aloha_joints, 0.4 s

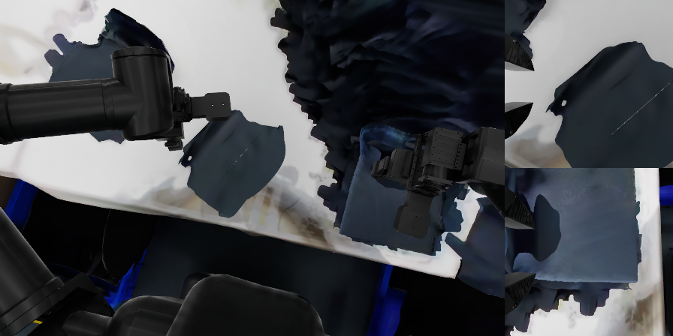R joints -82 -63 79 -107 15 -45 85, 405 -248 158, 11 -1 -99, 5 100 -1, 49. L joints 65 132 68 -119 74 82 -19, 402 238 133, 6 8 -100, -94 -33 -8, 35. Camera 161 6 992, 23 5 -97, 22 -98 0
[1.129, 2.303, 1.195, -2.074, 1.299, 1.424, -0.335, 0.37, -1.428, -1.101, 1.385, -1.862, 0.261, -0.779, 1.482, 0.52]

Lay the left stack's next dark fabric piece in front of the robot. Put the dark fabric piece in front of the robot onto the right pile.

[0.612, 2.002, 0.444, -2.179, 0.302, 0.773, -1.081, 0.39, -1.386, -0.922, 1.405, -2.041, 0.277, -0.288, 1.576, 0.53]
